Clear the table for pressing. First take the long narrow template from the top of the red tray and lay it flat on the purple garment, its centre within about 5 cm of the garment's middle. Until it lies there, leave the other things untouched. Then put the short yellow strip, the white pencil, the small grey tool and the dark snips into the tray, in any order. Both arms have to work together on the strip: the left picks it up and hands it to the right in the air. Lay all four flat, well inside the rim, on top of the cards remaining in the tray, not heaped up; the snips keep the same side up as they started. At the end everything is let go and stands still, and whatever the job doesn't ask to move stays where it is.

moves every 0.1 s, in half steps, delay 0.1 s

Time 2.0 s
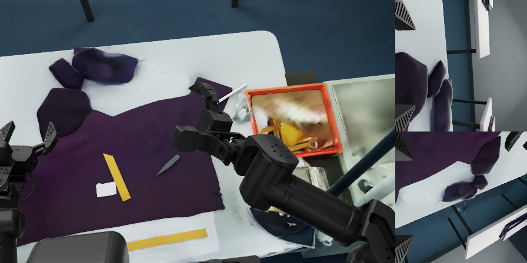C566 R493749376453559566520435573108e587703276 L380785388501529596600502498108e387777241

R531572468488490467500e483370525
R553560477490498466500e473370519
R563550481492500468500e461374520
R567544483492500468500e451382516
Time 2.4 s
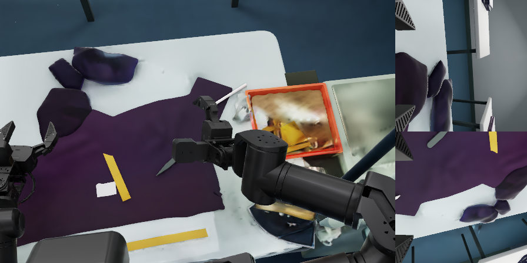C566 R501762370465572560503437578108e582677281 L380785388501529596600502498108e387777241

R577536486492504468500e443392515
R580524490495506470500e437400513
R582516494497506472500e432412509
R580506498499508474500e432422507
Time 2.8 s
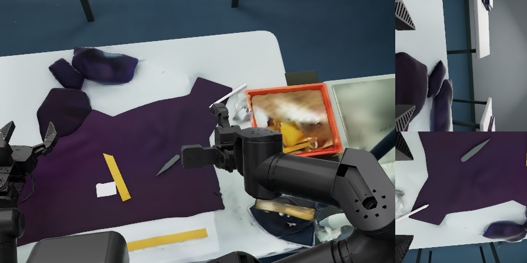C566 R516766369483580558493440580108e570657283 L380785388501529596600502498108e387777241

R576498500501508476500e432432507
R570492503501508478500e432442505
R566488505501508480500e438450503
R556484505503506484500e444460501
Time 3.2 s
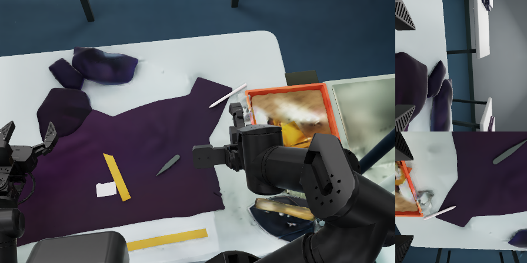C566 R530765369498580560488441580108e557644284 L380785388501529596600502498108e387777241

R548482506503506486500e452468500
R538486504503506488500e460476500
R526488505504504492500e472484501
R516496499e484492501
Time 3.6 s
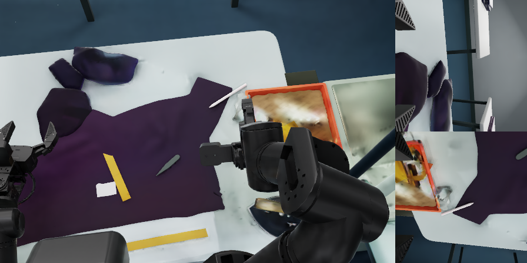C566 R538761371507578562486439578108e549639284 L380785388501529596600502498108e387777241

R508498500e494496500
R504500500
hold
hold
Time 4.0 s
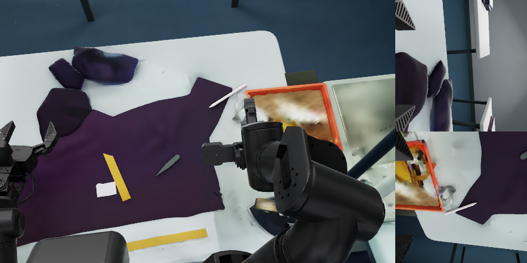C566 R539761370507578562486439578108e547638286 L380785388501529596600502498108e387777241

hold
R544528502485498489460
R584554504471498477460
R614570506464500470460
R620576506462498468460
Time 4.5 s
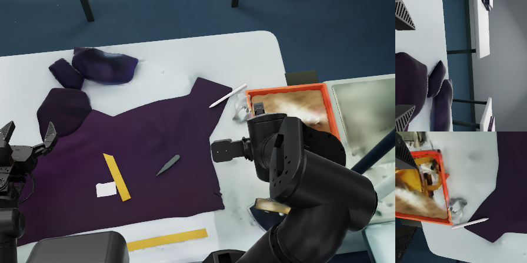C566 R553770371518586547478456587072e546642293 L380785388501529596600502498108e387777241

R624580506462498468460
R622582506460496468461
R606572503465496472473
R590560502473498477487
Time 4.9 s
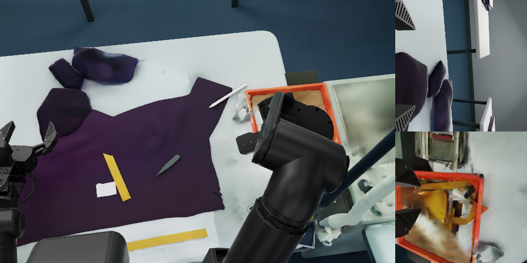C566 R579786372538590522469490595026e543653308 L380785388501529596600502498108e387777241

R546534502485500489495
R512514499
R496504502
hold
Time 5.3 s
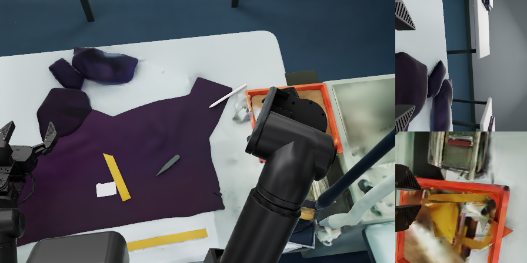C566 R583789372542589518469495595023e542660313 L380785388501529596600502498108e387777241

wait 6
R498530498
R494560498
R494564494
R498548496
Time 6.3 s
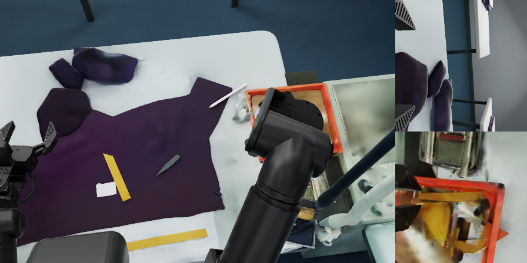C566 R582798372541589518469495595023e542664315 L380785388501529596600502498108e387777241

R500532498
R500524498
R500510500500502500484
R500506498500502500484
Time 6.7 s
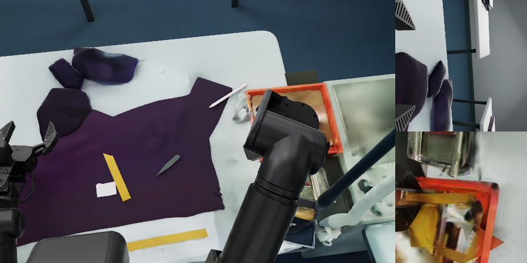C566 R582802373542589518470494595017e543668318 L380785388501529596600502498108e387777241

R500506494498500500489
R500506494498500500494
R500506494498500500494
R500506492498500500494
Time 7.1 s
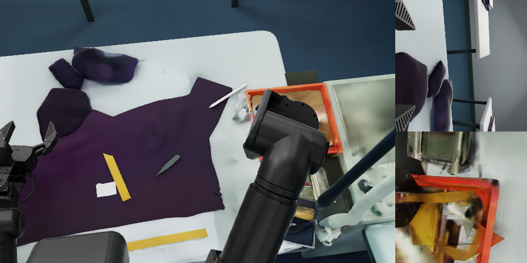C566 R582802373542589518470495595014e542668317 L380785388501529596600502498108e387777241

R500506492
R500506494
R500506494
R500506492
R500506492
R500506494
R500506494
R500506492
R500506492
R500506494
R500506494
R500506492
R500506492
R498482500498496500490
R494460506
R457438516496476496490
R419430520490458494490
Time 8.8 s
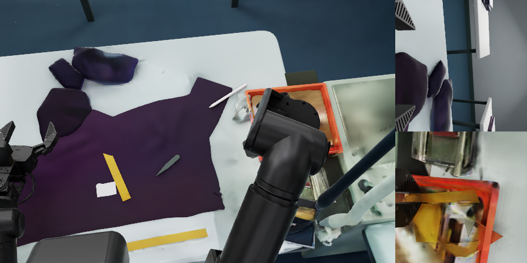C566 R576794374540590519458499591014e538662316 L380785388501529596600502498108e387777241

R391444513488452495490
R381458514488450495490
R368476508486448499490
R368482510490448500490e483480489
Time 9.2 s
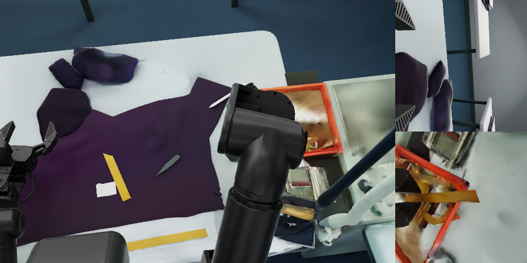C566 R554787376535591523432508573014e529655314 L380785388501529596600502498108e387777241

R368492508492448504490e502488490
R362498507492450508490
R366504507492452506490
R366506507494450506490e494510508
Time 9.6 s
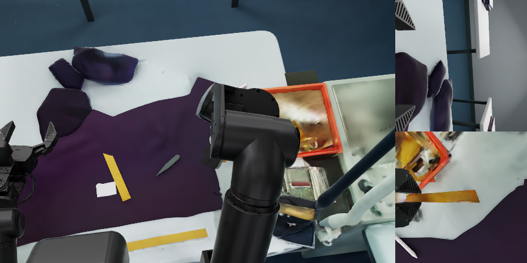C566 R524787378521593529408509538014e526654314 L380785388501529596600502498108e387777241

R368512504498450508490e507516512
R366514503501454512490
R366516497500454510490
R368518498502454508490e485528521
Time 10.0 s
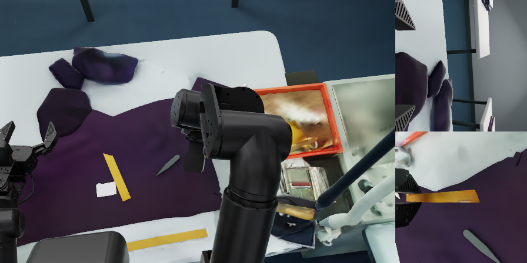C566 R500789378505594534400503508014e523657316 L380785388501529596600502498108e387777241

R368520496504454508490e493534522
R365520493505458512490
R365518491506458510490
R367518490508458508490
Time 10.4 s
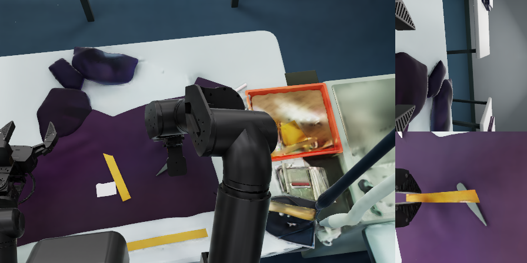C566 R469793378486592537404497473014e517664321 L380785388501529596600502498108e387777241

R367516488508458508490e471542521
R369514486508460506490e473546521
R387510487504470506490
R405508489502474502490
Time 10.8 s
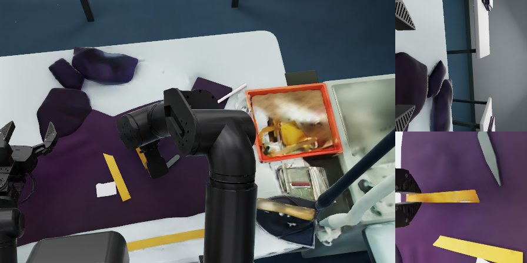C566 R447795376474589537413495451014e511669323 L380785388501529596600502498108e387777241

R450504494500486500490e484522507
R482502497e506514506
hold
hold
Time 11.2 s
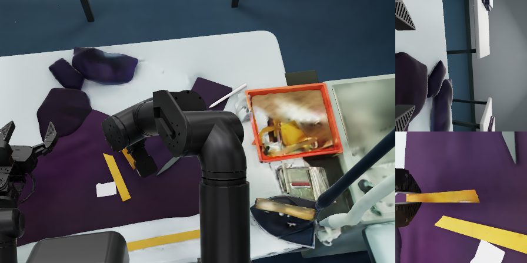C566 R441796375472589535416495446014e508672325 L380785388501529596600502498108e387777241

hold
hold
R504518502500510500490
R508536504500522500490
R506544496500514500490e521548517
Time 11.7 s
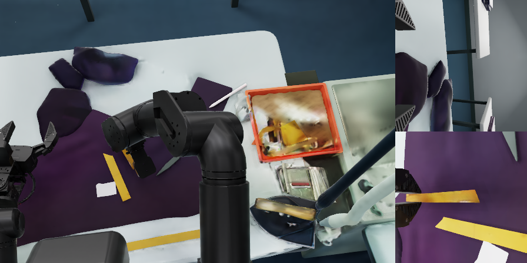C566 R442799377475589538412496453014e508675325 L380785388501529596600502498108e387777241

R502540492498504500490e527550517
R500530494
R498520498
R498508500500500500514e514520505
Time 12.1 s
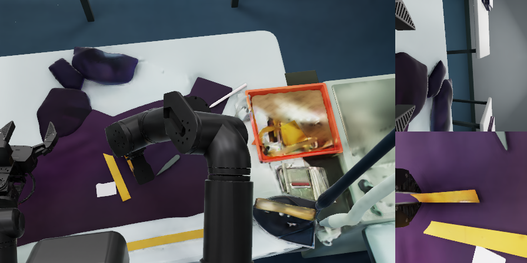C566 R442805376476589538411495454014e511682328 L380785388501529596600502498108e387777241

R498502500500500500512e514514503
R498500498500500502509
hold
hold
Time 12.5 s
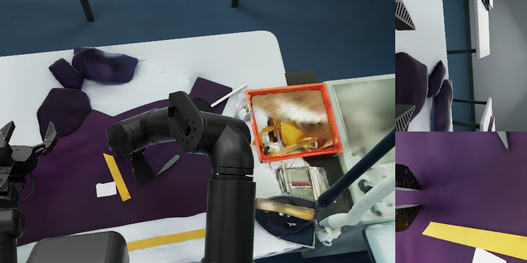C566 R442805376476589538411496454024e513684328 L380785388501529596600502498108e387777241

hold
hold
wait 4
R504474500 L520502493496518510460
R506450496504502500500 L539502486495536520460
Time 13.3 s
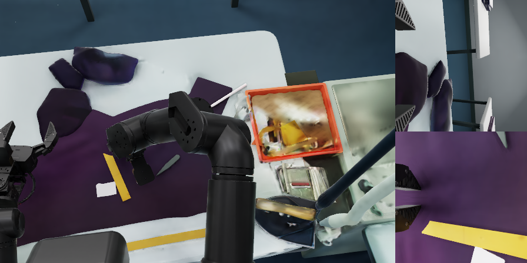C566 R443804375476589538411496454024e515682328 L382786387506530595600504493104e383776241

R529448473522506501519 L551502481493546526460
R551464443536508500519e574484492 L559502481491550528460e401464513
R580490406538502494514e562504495 L557498481489550529470e403458527
R587496400542496492506 L559500481487550529480
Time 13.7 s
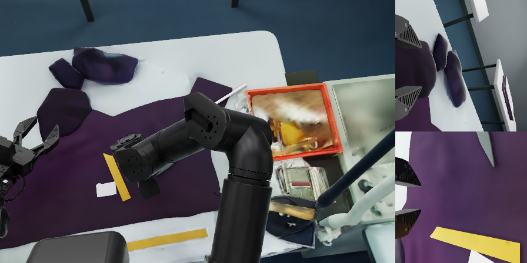C566 R452794369479576561409508458041e523678326 L393786383532540586588521458051e367770243

R595500395535480484500 L557502481489550531490
R597502397527470477500 L553502481489550531500
R590484426507462474500 L551502481487548529500
R581472440487458473500 L549500482487548529500
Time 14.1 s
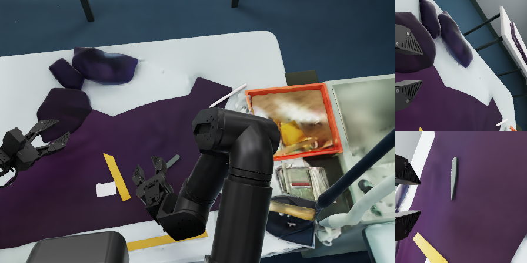C566 R470794348473568568423527442043e527673323 L405787378550555567561532428042e354761254

R565444479477470481500e558358415 L547500482487550527500
R552444491467480488500e549366399 L543500482489552527500
R538428508464488496500 L539502482489552527500
R543428510460496498500 L539504482489550527500
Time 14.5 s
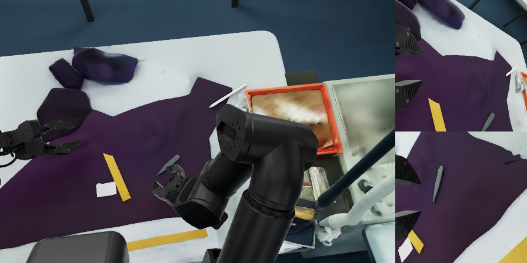C566 R481785340469586540438514423043e534650307 L414787373558571539522532408042e350752269

R545422516470500499500 L539504482489550525500
R549426514478500499500 L539504480489552523500
R531456511490500498500 L535506482491552522500
R511482515 L533506480493552522500
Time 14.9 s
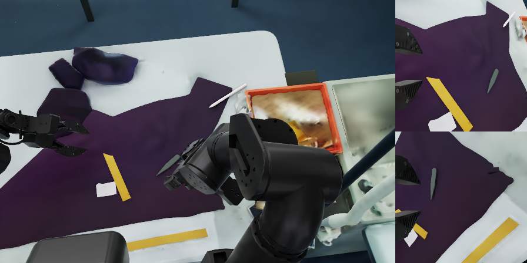C566 R489772341469592524439500421043e536638294 L422788368555583511480526405042e356745284

Re512504499 L533508478495554522500
Re514506501 L531510478495554522500
R496498504 L531512478495554520500
R498500502 L531514478497552520500
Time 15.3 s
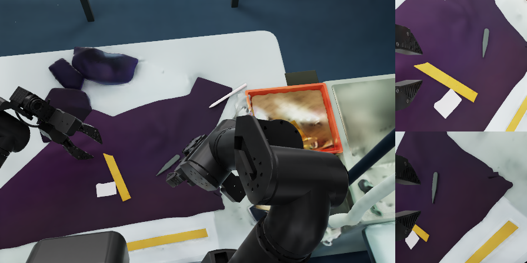C566 R489772341469592524439500421043e538638293 L429790362541590488441516421042e367738297

L531518476497552522500e565452555
L533518472497554522500e571448553
L523516479499546524500
L523514481497536520500
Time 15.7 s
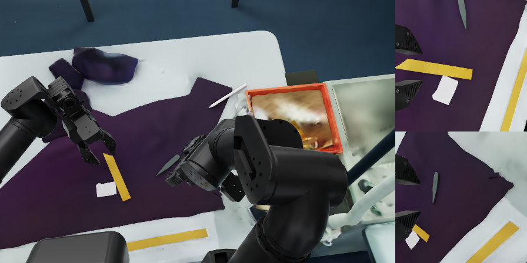C566 R489772341469592524439500421043e538638293 L436793357520595475414505449042e380731307

L512508491498518510500
Le508486508
L494502502e496488504
L494502500
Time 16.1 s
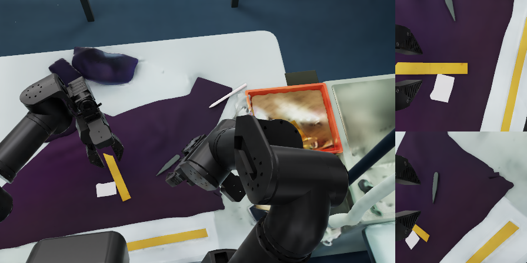C566 R489772341469592524439500421043e538638293 L438794356514595473410501456042e386729309

hold
hold
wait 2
L500530502
L498560506
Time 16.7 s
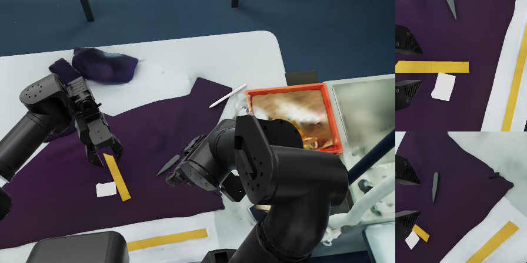C566 R489772341469592524439500421043e538638293 L438797356514595474410501456042e388729309

L498560500
L498546498
L498530500e524490507
L500522498e520488507
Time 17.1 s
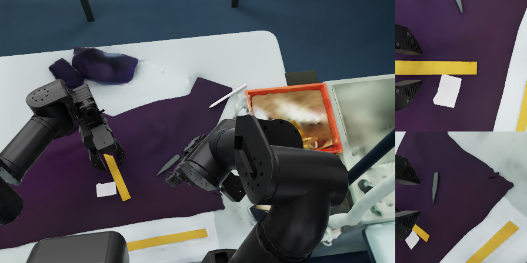C566 R489772341469592524439500421043e538638293 L438806356515595473411501455042e393729310

L490510502500502506470
L498504500500502502470
L500502500500500500477
L500504498500500500489
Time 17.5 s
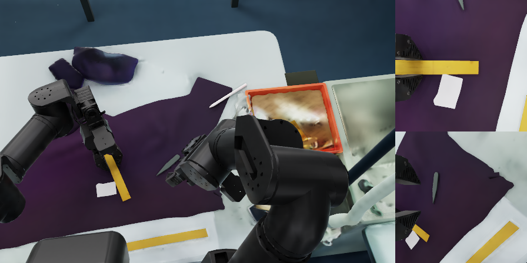C566 R489772341469592524439500421043e538638293 L438806357514595473410500456023e394728310

L500504498500500500489
L500504498500500500489
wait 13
L502478498
L506452498498496500490
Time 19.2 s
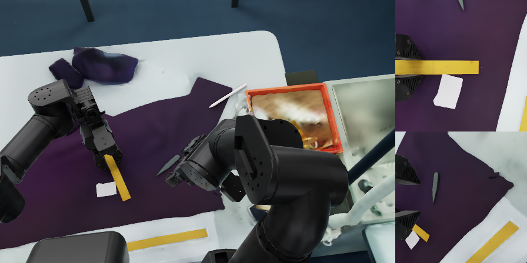C566 R489772341469592524439500421043e538638293 L438806356513595473411500455023e393728310

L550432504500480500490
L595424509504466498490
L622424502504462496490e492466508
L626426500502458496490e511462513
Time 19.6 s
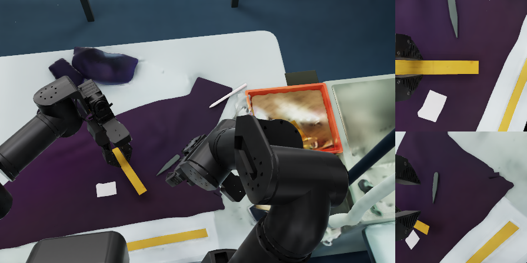C566 R489772341469592524439500421043e538638293 L454793357521595476424500435023e389725311

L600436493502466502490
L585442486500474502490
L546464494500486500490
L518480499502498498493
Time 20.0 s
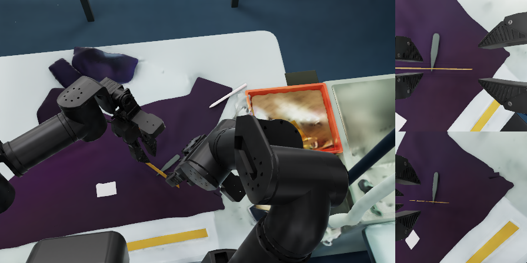C566 R489772341469592524439500421043e538638293 L470783355523595481439499421012e392720313

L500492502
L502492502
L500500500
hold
